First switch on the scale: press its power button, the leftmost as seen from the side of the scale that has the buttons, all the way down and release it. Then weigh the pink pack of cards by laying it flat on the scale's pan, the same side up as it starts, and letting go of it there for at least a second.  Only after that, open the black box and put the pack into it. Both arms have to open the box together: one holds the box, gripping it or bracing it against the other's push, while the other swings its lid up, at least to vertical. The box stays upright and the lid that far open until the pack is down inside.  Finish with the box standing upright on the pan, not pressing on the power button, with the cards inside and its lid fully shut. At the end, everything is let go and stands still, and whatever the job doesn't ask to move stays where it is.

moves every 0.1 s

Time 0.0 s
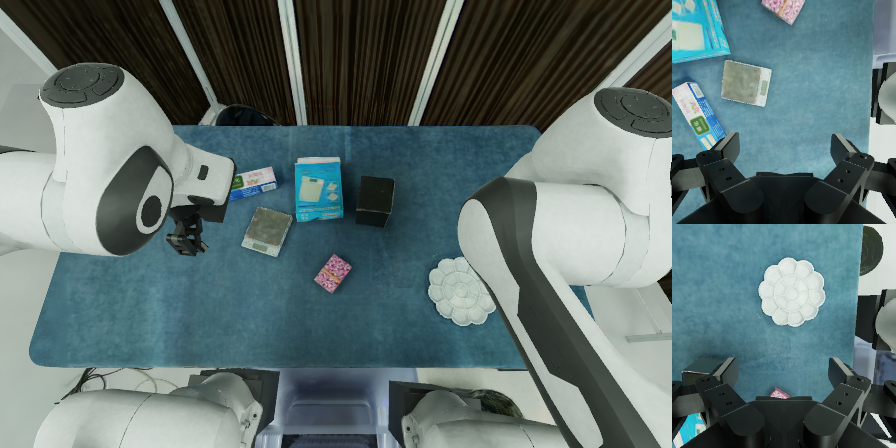C567 R563640300500600500496500400085e557556181 L441640308499600499489499401085e431556190

L499514504500501500479
L498529508500503500479
L496543512500504500480
L496540510499504500495
L494544511498505500478
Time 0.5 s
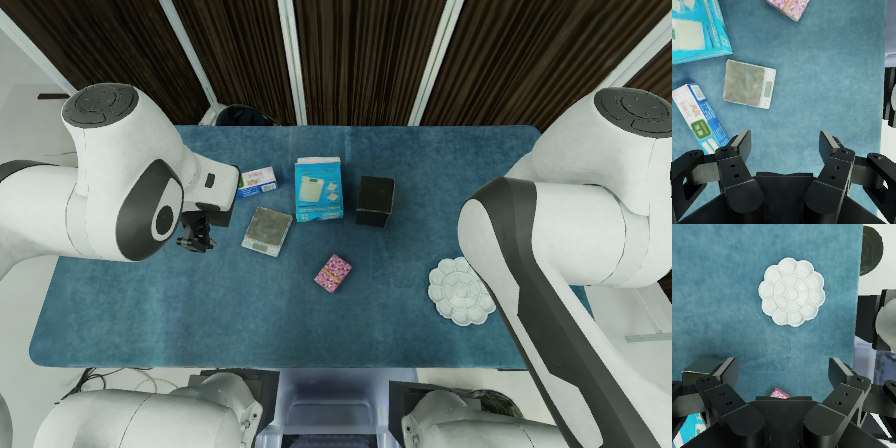C567 R563640300500600500496500400085e557556181 L441648310500600501488501401064e432555193

L493546514498506500478
L493550516498507500480
L493541512498506501495
L493543512497506501479
L493545514498506501479
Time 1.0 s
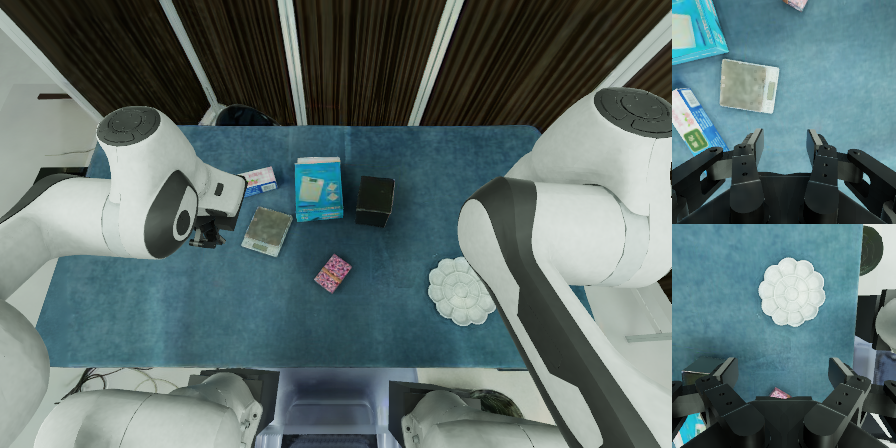C567 R563640300500600500496500400085e557556181 L440661314501600501483501401034e432551205

L492550516499507501480
L493541512498506501495
L493544511498506502479
L493546512498506502479
L493550515499507501480
